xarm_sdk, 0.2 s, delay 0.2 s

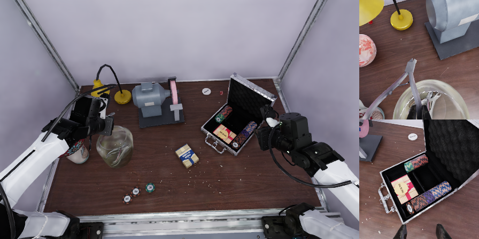R 297 -299 212, 73 20 -66, 27 -96 0, 35. L 361 277 211, 63 -8 -77, -22 -97 -8, 8. Camera -90 -2 882, 56 0 -83, -3 -100 -2
right.set_servo_cartesian([297.1, -298.9, 212.4, 179.7, -48.8, 15.7])
right.set_gripper_position(315)
left.set_servo_cartesian([361.4, 277.2, 210.8, -174.3, -39.0, -16.2])
left.set_gripper_position(70)

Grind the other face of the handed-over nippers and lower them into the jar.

right.set_servo_cartesian([296.9, -298.9, 212.4, 179.7, -48.7, 15.7])
right.set_gripper_position(324)
left.set_servo_cartesian([361.3, 277.3, 210.8, -174.3, -38.9, -16.2])
left.set_gripper_position(0)
